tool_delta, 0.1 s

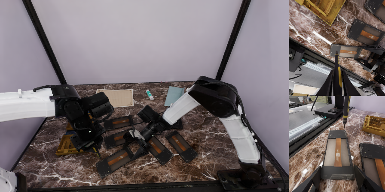R -77 609 348, -72 49 -49, -56 0 83, 73. L -189 488 293, 7 100 0, 73 -5 68, 15. Camera 622, -1 63 78, 100 1 0

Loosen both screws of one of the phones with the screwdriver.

R500500500500500500489 L490485498499505526485
